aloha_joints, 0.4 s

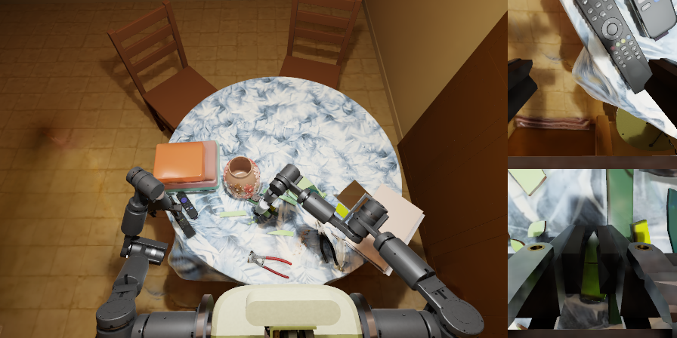R joints -29 111 37 -39 38 82 -8, 453 49 21, 12 18 -98, 84 -54 0, 9. L joints -126 -79 111 -110 -33 140 -39, 403 428 121, -4 2 -100, 4 -100 -2, 78. Camera 40 55 1236, 45 1 -89, -1 -100 -2
[-2.204, -1.376, 1.938, -1.924, -0.575, 2.443, -0.680, 1.00, -0.501, 1.942, 0.650, -0.683, 0.665, 1.433, -0.146, 0.12]

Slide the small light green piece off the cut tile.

[-2.204, -1.376, 1.938, -1.924, -0.575, 2.443, -0.680, 1.00, -0.498, 1.956, 0.646, -0.671, 0.654, 1.434, -0.138, 0.10]
